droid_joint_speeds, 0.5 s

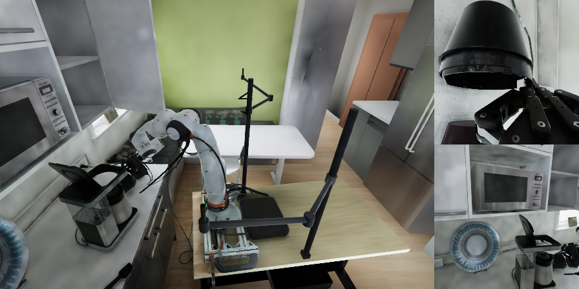R joints -9 14 -22 -125 106 145 -27, 610 -273 127, 82 11 -57, 58 -12 81, 4. Camera 79 891 976, -8 -86 -50, -100 9 0

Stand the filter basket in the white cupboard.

[0.04, -0.17, 0.02, -0.03, -0.19, 0.13, 0.14, 1.00]
